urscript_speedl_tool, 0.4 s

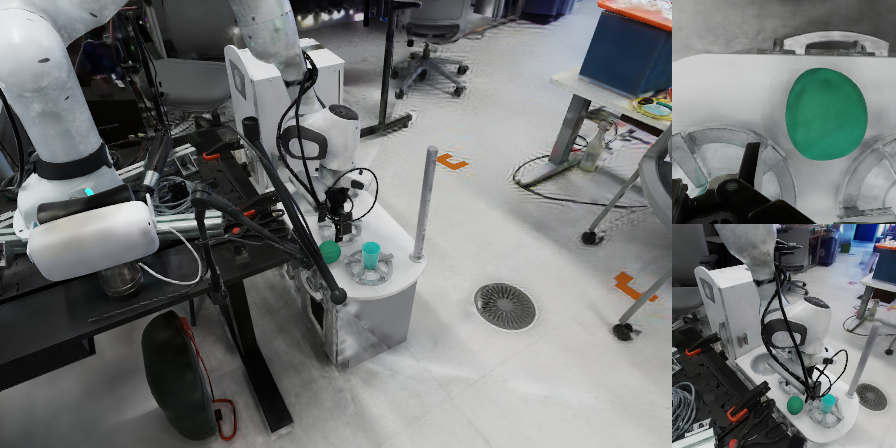R -18 782 869, -11 99 -4, -51 -2 86, 87. Camera 886, 0 66 76, 100 0 0

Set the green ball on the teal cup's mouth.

speedl(in_tool([0.003, 0.004, 0.019, 0.00, 0.00, -0.01]), a=5)
rq_move(0)
